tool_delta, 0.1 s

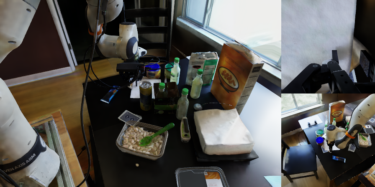R -68 615 802, 0 100 0, -100 0 6, 35. Camera 635, -2 65 76, 100 4 0

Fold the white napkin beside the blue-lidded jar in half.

R500499500500500500466
